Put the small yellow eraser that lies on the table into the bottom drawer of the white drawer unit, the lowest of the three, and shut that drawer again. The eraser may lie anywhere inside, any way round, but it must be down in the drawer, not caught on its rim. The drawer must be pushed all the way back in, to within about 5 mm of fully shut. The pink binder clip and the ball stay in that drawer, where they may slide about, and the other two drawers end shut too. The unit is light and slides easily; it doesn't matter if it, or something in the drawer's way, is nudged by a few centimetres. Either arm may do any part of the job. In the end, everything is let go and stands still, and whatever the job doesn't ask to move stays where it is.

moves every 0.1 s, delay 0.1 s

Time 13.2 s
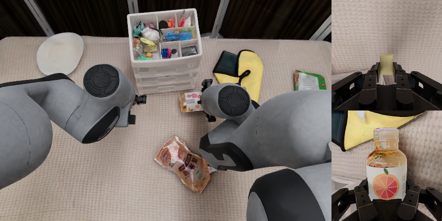C568 R534697339496592540509540409058e547558248 L467684333502596528400501503015e438549237

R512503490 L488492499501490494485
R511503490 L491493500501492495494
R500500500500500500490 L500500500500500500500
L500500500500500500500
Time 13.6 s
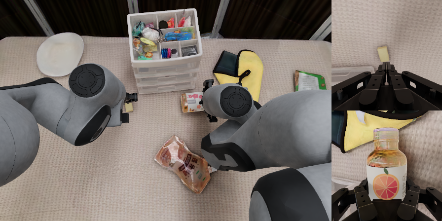C568 R535697339496592540509540409058e548558248 L463683333502596528400504496001e436548236

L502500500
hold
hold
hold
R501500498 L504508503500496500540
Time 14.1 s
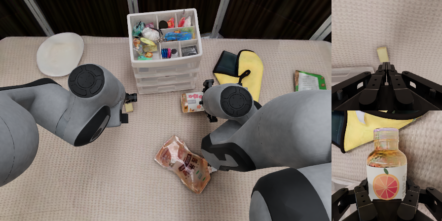C568 R535697339496592540509540409058e548558248 L463683333502596528400503497001e436548236

R503500497 L507517504499492500540
R504501495 L509527506498487500540
R505501494 L512534509498485500540
R506501493 L511532512499487500538
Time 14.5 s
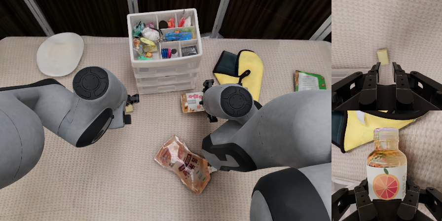C568 R535697339496592540510540409058e548558248 L464686331500596527401503489031e438549238

R507501492 L509529515499490500529
R509501490 L506526517500493500520
R509501490 L503519517501495500511
R508501490 L501518517501497500500
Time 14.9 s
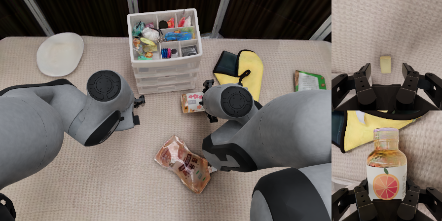C568 R536697339496592540510540409058e548558248 L466693332498597525402503482060e441553242

R507501491 L502517516502497500500
R506501492 L503516515
R506501493 L503514514
R506501493 L504514513
